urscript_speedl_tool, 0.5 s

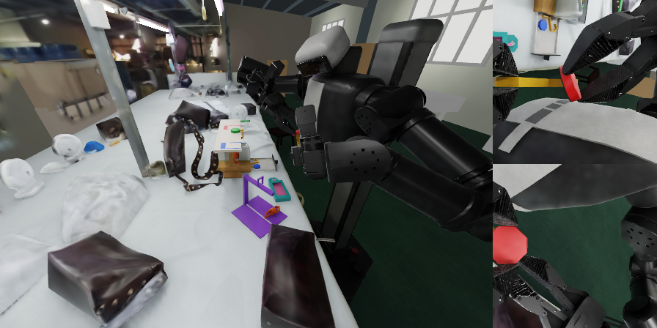R 184 245 644, 61 54 -58, -73 8 -68, 42. L 194 306 601, 16 36 92, 98 -21 -8, 11. Camera 662, 0 52 86, 100 1 0

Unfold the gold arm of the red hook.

speedl(in_tool([0.002, -0.001, 0.000, -0.19, -0.21, -0.07]), a=5) # right
rq_move(255) # right
speedl(in_tool([0.002, 0.020, 0.001, 0.00, 0.00, -0.31]), a=5) # left
rq_move(232) # left
